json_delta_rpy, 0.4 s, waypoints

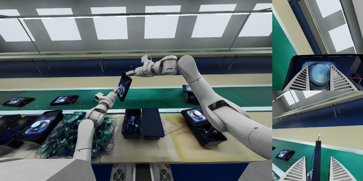R 518 83 383, 64 65 -41, 54 -76 -36, 52. L 505 208 236, 98 -16 -14, 7 -38 92, 47. Base. Camera -116 28 654, 83 2 -56, 1 -100 -2

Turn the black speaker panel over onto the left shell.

{"right": {"position": {"x": 4.2, "y": 4.2, "z": -5.7}, "rotation": {"roll": 0.0, "pitch": 0.3, "yaw": 0.1}, "grip": 0.45}, "left": {"position": {"x": 0.0, "y": -0.4, "z": 0.0}, "grip": 0.02}}
